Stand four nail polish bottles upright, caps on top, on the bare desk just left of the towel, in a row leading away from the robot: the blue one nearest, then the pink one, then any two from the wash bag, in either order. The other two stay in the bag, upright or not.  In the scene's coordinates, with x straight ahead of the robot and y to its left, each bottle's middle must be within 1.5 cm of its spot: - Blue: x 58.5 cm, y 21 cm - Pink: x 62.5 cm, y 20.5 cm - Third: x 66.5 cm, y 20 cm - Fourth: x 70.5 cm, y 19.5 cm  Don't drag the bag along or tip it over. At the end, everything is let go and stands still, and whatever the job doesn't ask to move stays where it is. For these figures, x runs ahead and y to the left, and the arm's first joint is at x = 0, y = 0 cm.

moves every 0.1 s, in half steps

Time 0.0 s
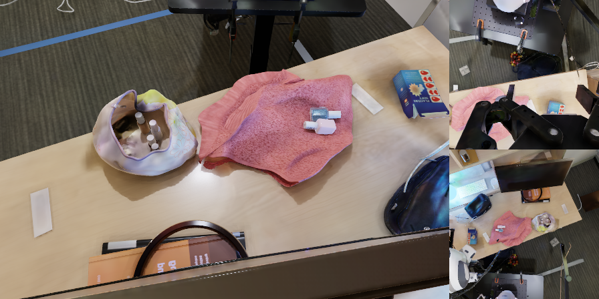C563 R577543423493598519598503521088e534473519

R501518480503492500495
R503536459506482501495
R504554436507474503492
R504566419507470503495
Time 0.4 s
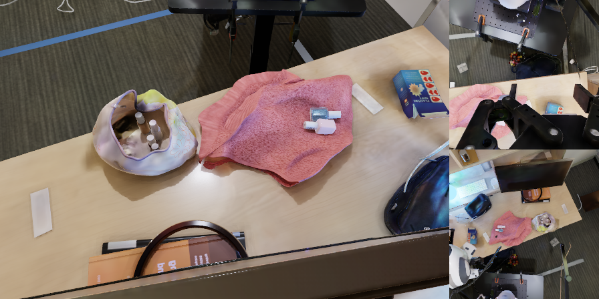C563 R577547419491598520596503528080e535472515

R504564416508470504495
R506560412508468504495
R508556411508466504495
R508556408508466504500
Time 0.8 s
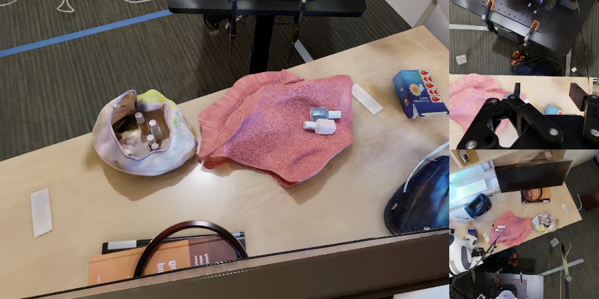C563 R577558409487596523591503542073e538470501

R508538428505474504500
R510540427505474504495
R509542423505472504495
R510550414505468504500
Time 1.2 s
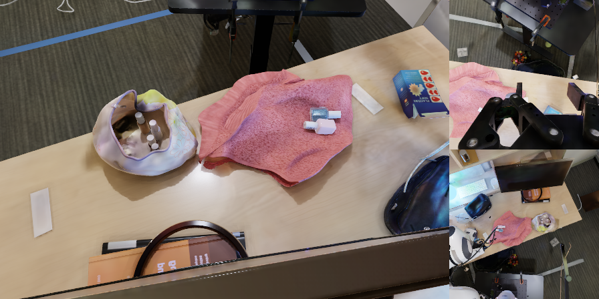C563 R577565400482595525585502553068e541469488

R509540430504474502500
R512544428505474504500
R512546423503470505500
R510552414503466505500
